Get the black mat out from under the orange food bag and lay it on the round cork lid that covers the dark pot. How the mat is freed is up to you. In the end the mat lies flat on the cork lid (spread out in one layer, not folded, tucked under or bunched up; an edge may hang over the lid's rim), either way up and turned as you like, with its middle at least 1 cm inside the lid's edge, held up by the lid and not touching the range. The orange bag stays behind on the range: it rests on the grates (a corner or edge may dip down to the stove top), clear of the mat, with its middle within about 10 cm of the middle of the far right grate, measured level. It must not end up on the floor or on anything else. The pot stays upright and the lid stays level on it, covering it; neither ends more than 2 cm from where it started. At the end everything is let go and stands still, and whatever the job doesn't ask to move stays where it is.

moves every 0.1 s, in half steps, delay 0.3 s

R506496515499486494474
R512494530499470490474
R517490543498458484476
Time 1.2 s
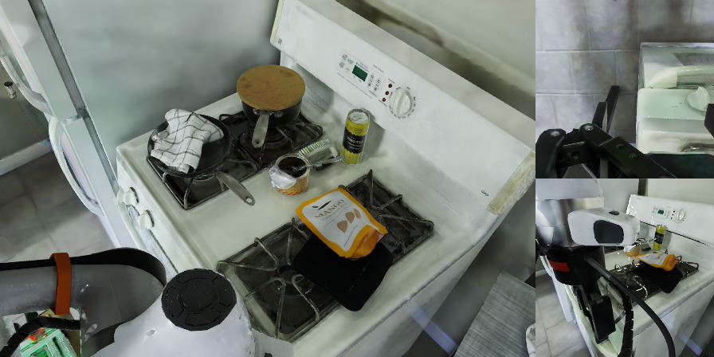C550 R487686289507599493443510582085e370587267

R520488545498450482485
R518484545497448480494
R518482545498448478500
R515482544498446478500
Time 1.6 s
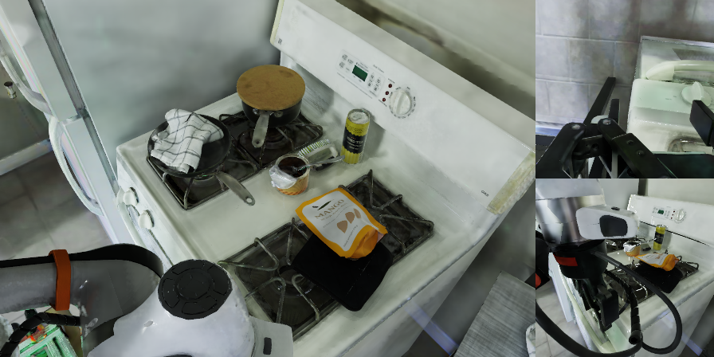C550 R490685295513599495432513572058e371588265

R515482544498446478500
R515482544499446480500
R515484544499446480500
R516484546501446479500
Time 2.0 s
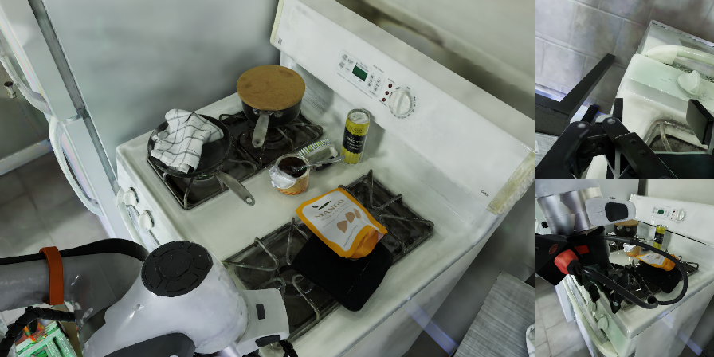C550 R493683303523597498418521553058e371588262

R516484546501446479500
R516484546501446479500
R516482546499446480500
R516482546499446480500
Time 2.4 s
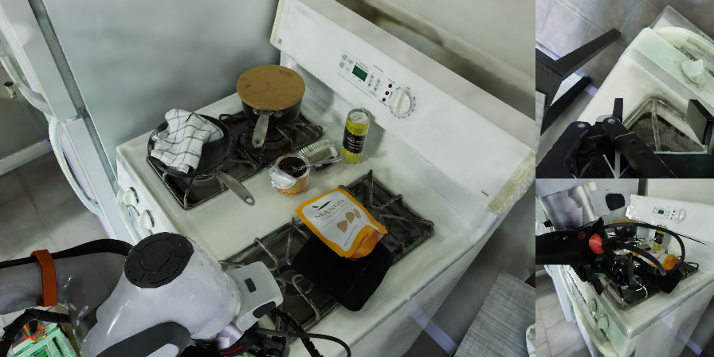C550 R496682310532595505409529530058e372589259

R516482546499446480500
R516484547501446479500
R518484547501448479500
R518486547499448480500
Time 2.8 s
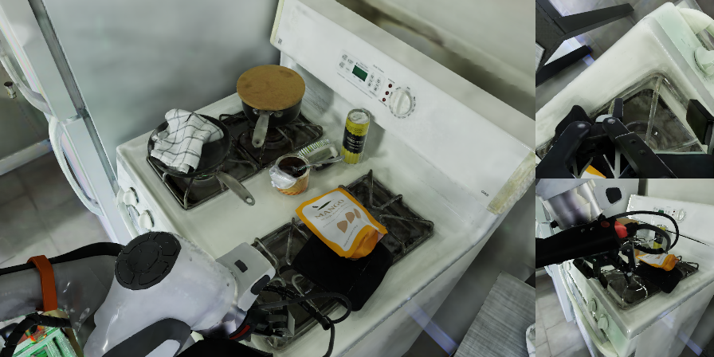C550 R499680318538592513408538506058e374590255

R518486547499448480500e541510457
R521488548499446480500e549510457
R521488548499446480500
R524484547499446480500
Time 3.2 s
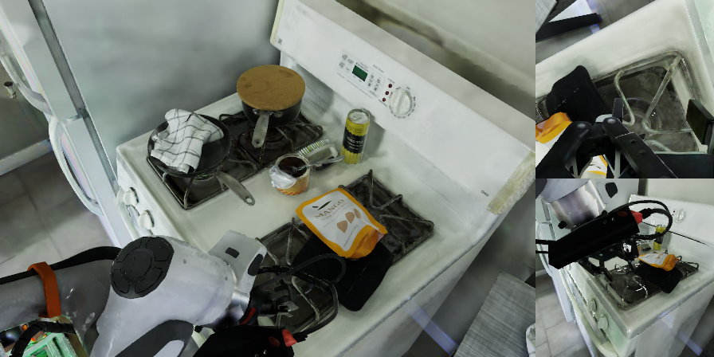C550 R501678325542588524413546483058e379591250

R528482546497448478500
R525484533498462482500
R526484530496466484500
R525486527496468484500
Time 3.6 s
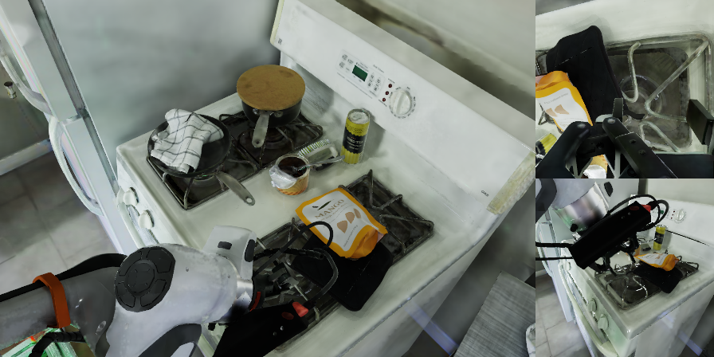C550 R503677333542584535425554462058e385592245

R525486527496468484500
R523488519497476488500
R523490517498480490500e537508482
R522490515498480490500
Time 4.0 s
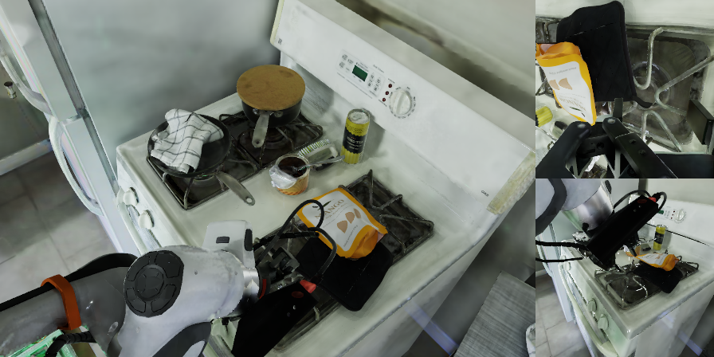C550 R504675337541581541435558450058e391592243

R521490517499480490500
R519488518499478490500
R519486518499478488500
R518486514499482490500
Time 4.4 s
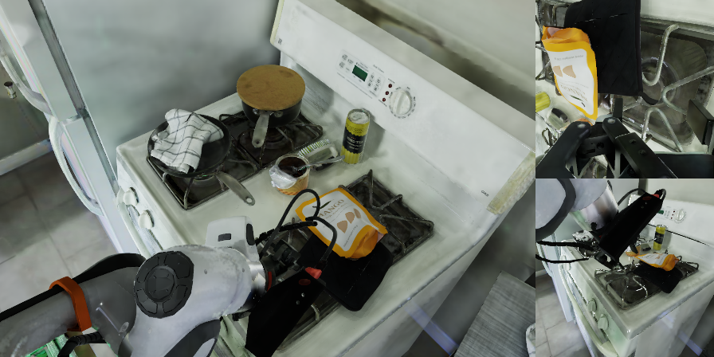C550 R506675340539581544442559444058e395593241

R515488509500488492500
R513488503500492494500
R513490501500494494500
R512490499501496496500
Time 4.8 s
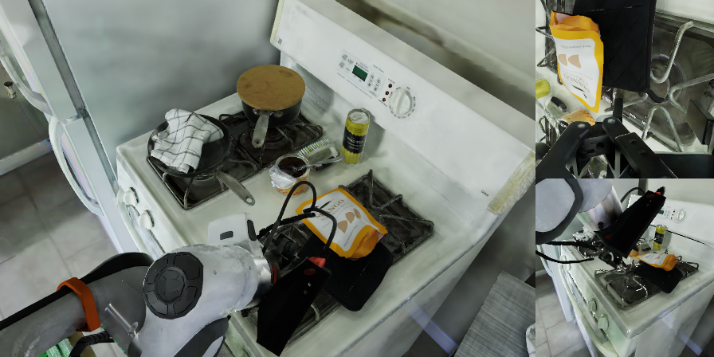C550 R507675343538580547448561440058e398594240

R510490499501496496500
R508492500
R504494501
R500496502
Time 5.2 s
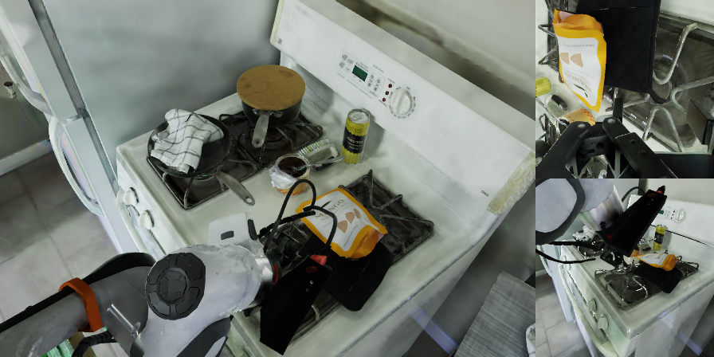C550 R508674342539579547450561439058e399594239

hold
hold
hold
hold
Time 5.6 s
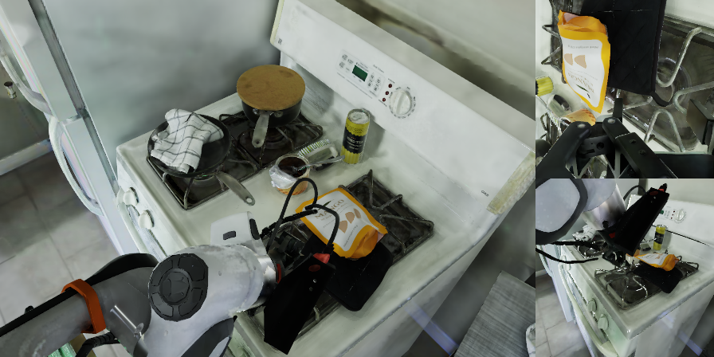C550 R509673343539579548451562438058e400594239

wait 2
R517524504498502500500
R539544509497504503500
R555560513495504503500
R570572515492506502500
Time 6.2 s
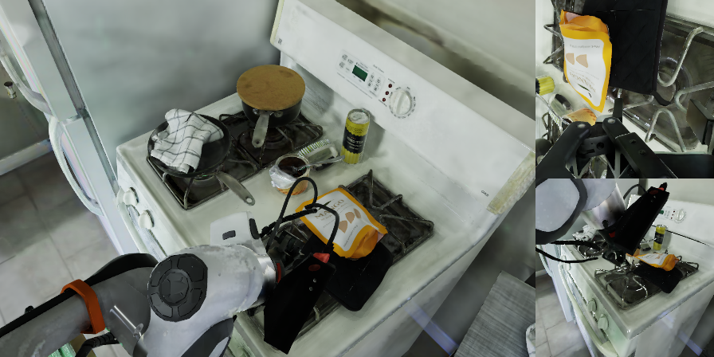C550 R509673343539578548451562439058e402594240

R579574519490508502500
R581572517490510501500
R583572518490510501500
R583570520490510501500
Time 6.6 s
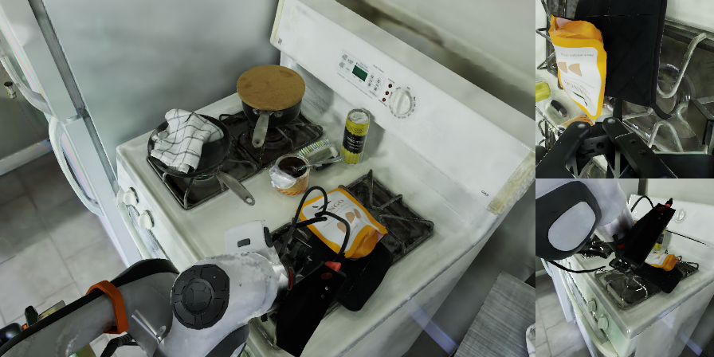C550 R514682345537579549449561440058e411591245

R574556516489508499500
R562544517491506496500
R554534519493506496500
R546532519495504497500
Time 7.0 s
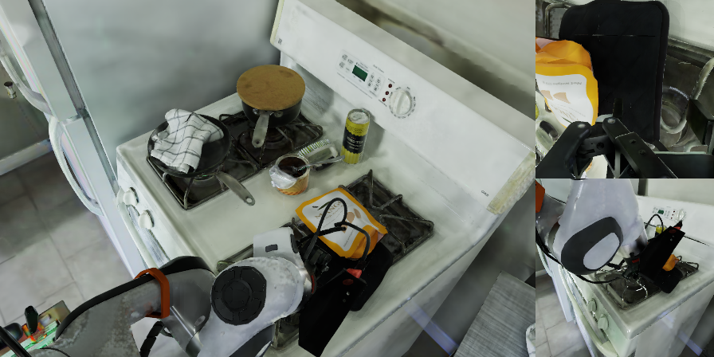C550 R523694348536581546445558440058e423589257

R537534517495504497500
R535522516
R533510514
R526500506
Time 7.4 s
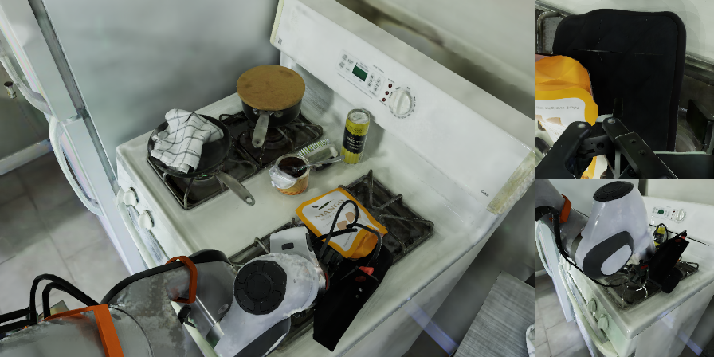C550 R529701351537582544446557439058e432588266

R500500500500500500500
R500500500
hold
hold
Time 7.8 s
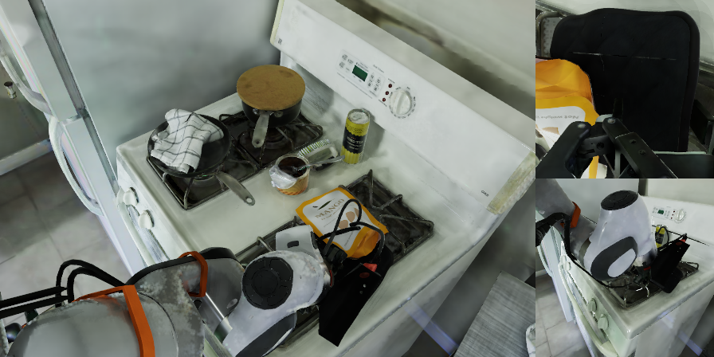C550 R531702354538582544446558439058e435589269

R498494500
R500488502
R503480505
R506472507
R508464506
R512458505
R514464505
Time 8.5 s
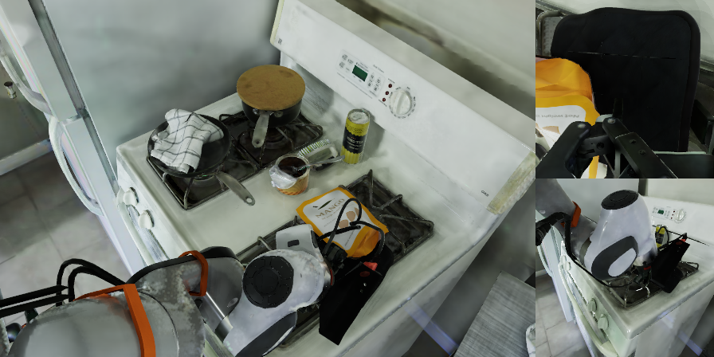C550 R531702354538582544447558438058e435589269

R513472503
R509478504
R507482502
R507482502
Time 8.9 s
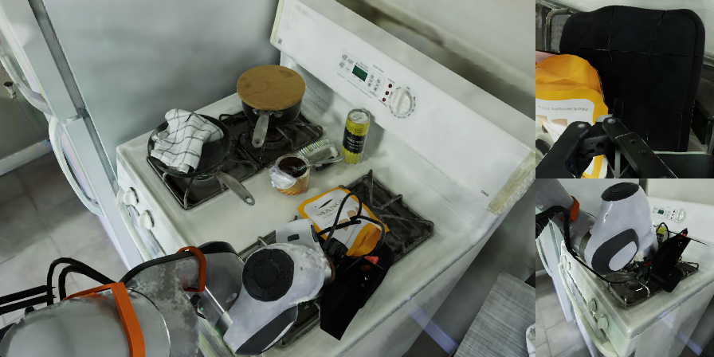C550 R531699355538582544447558438058e433588269

R509484502
R507486502
R505490503
R501494504
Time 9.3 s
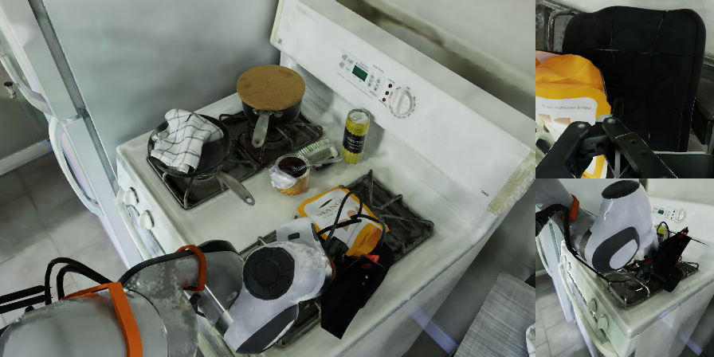C550 R531698355538582543447558438058e433588268

hold
hold
hold
hold
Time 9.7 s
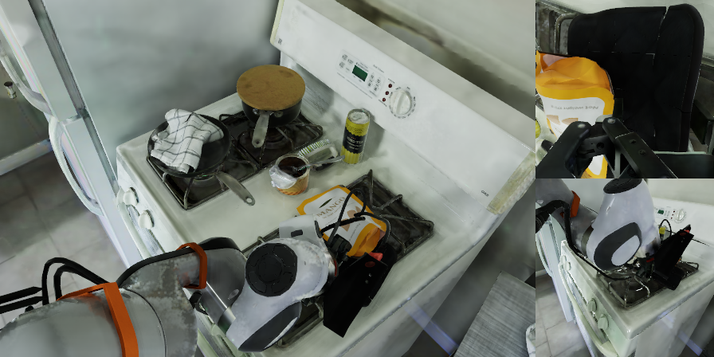C550 R532696355538582544446558439058e433588268

hold
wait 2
R500502500500500500460
R500502500500500500460
R500502500500498500460
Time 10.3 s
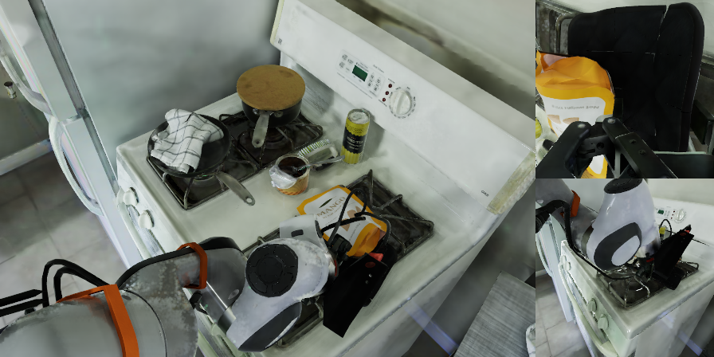C550 R532696355538582544446558439058e433588268

R500502500500498500460
R500502500500498500463
R500502500500498498472
R500502500500498498481
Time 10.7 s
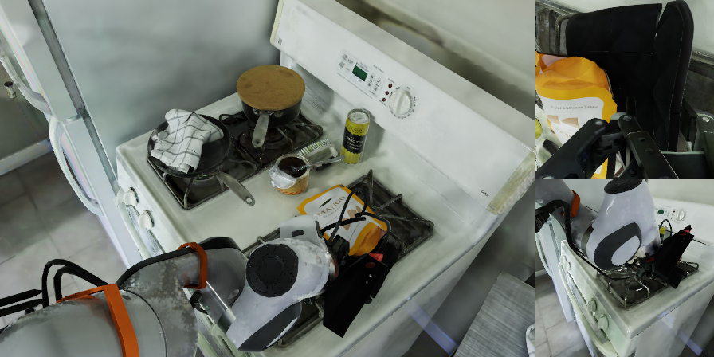C550 R532696355538582544446558439029e433588267

R500502500500498498490
R500502500500498498490
R500502500500500498490
hold
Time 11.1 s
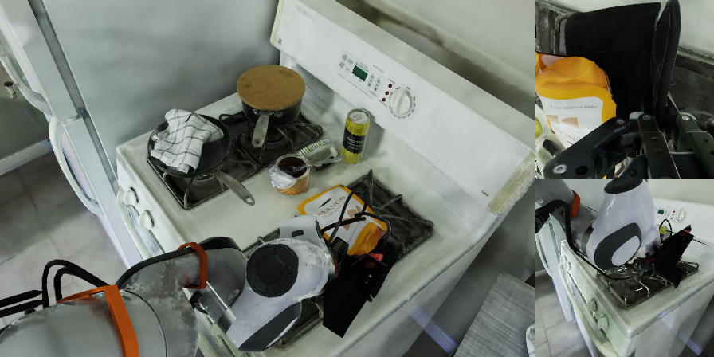C550 R532696355538582544446558439011e433588267

hold
hold
hold
R515496486
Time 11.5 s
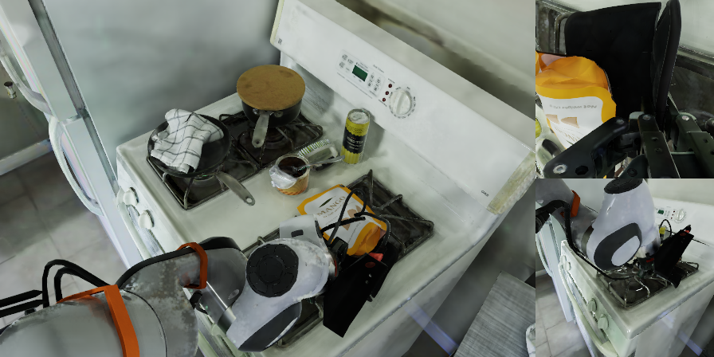C550 R532697355537582544446558439010e433588267

R528492472
R540486461
R548482455
R552480452
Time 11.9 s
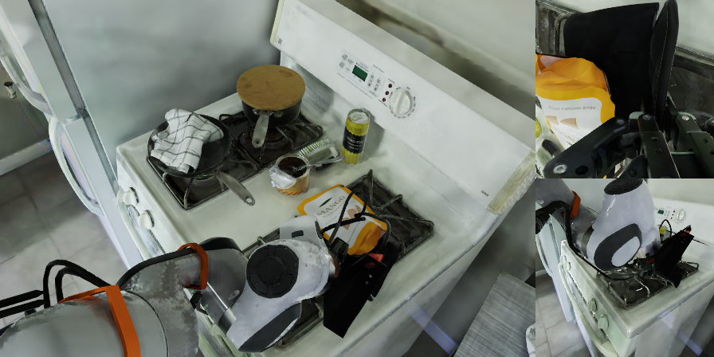C550 R533697354538582544446558439010e433589267

R552480452
R551468456
R548456463
R541436475
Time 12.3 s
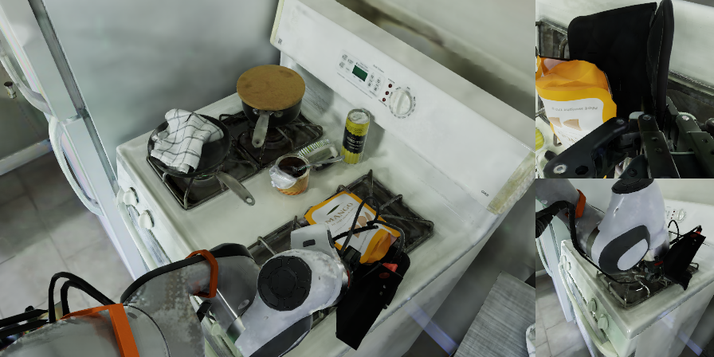C550 R539695348539581543446558439010e434590264

R532420488
R528408495
R524406496
R520404497
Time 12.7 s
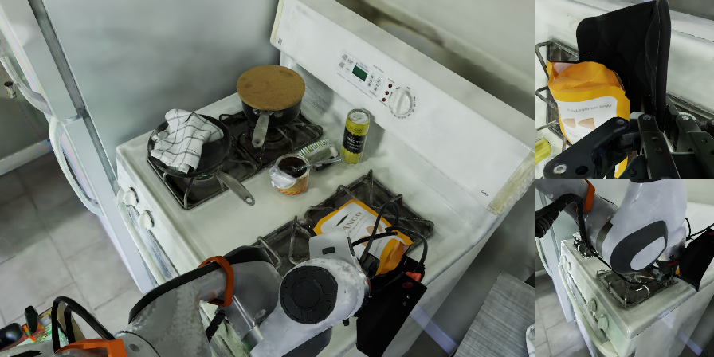C550 R545689344539581543446558439010e434591259

R516402498
R512398499
R508394500
R503388505
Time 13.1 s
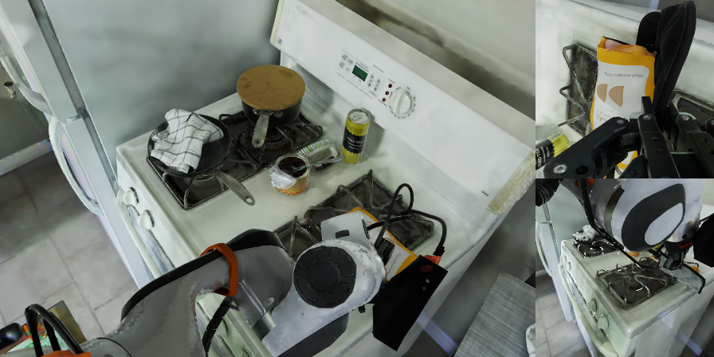C550 R549677344539581544447559439010e431591257

R501386510
R491378523509506496490
R484374535518512489490
R474372544523516484490
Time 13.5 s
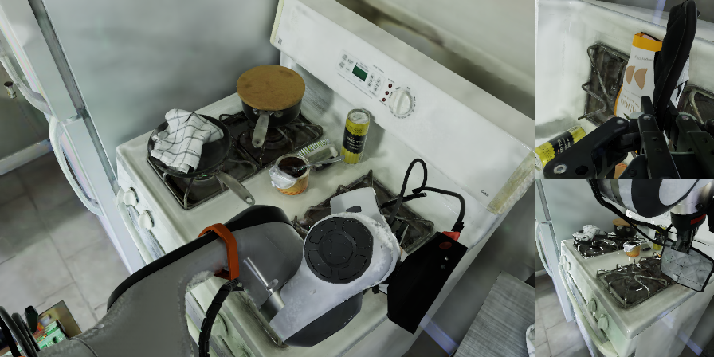C550 R551662346539581544448559438010e428591255

R472372551526518479490
R474416535517514485490
R479460516509510494490
R488492501502506500490
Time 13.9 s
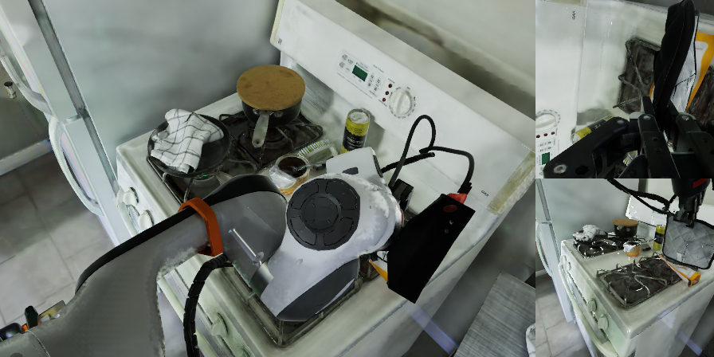C550 R549642353548571551451570448010e424590254

R492502494
R493502496
R493502496
R491502498
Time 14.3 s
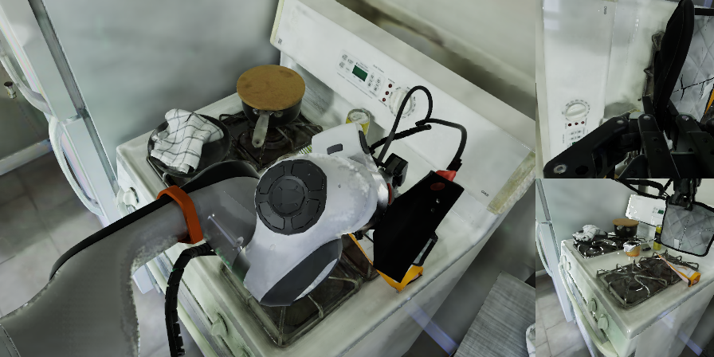C550 R548637355551568553453573451010e421589254

R494500500
R496500501
hold
hold
